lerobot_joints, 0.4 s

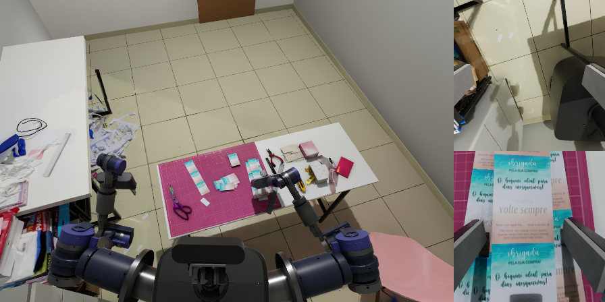R joints 120 -72 -106 -92 20 85 17, 552 -215 26, 48 17 -86, 29 -96 -3, 61. L joints 58 81 -92 -108 -12 140 -19, 415 485 125, -1 2 -100, 1 -100 -2, 90. Camera -157 -42 1381, 55 1 -83, 2 -100 0
{"right_j1.pos": 120.3, "right_j2.pos": -72.1, "right_j3.pos": -106.4, "right_j4.pos": -92.1, "right_j5.pos": 20.2, "right_j6.pos": 85.0, "right_j7.pos": 16.9, "right_grip.pos": 67, "left_j1.pos": 58.5, "left_j2.pos": 80.9, "left_j3.pos": -92.1, "left_j4.pos": -107.8, "left_j5.pos": -12.4, "left_j6.pos": 139.5, "left_j7.pos": -19.5, "left_grip.pos": 99}

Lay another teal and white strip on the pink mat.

{"right_j1.pos": 120.3, "right_j2.pos": -72.1, "right_j3.pos": -106.4, "right_j4.pos": -92.1, "right_j5.pos": 20.1, "right_j6.pos": 84.8, "right_j7.pos": 16.8, "right_grip.pos": 58, "left_j1.pos": 58.7, "left_j2.pos": 81.1, "left_j3.pos": -91.9, "left_j4.pos": -108.1, "left_j5.pos": -12.3, "left_j6.pos": 139.6, "left_j7.pos": -19.6, "left_grip.pos": 99}
